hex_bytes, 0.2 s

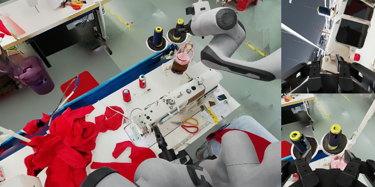R 220 627 709, -18 72 67, 97 0 25, 70. L 76 837 263, -34 -7 94, 22 96 15, 30. Camera 1037, 0 88 48, 100 0 0

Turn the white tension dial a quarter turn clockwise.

8008008008008008002E28017F28017FD7FD80EFFF
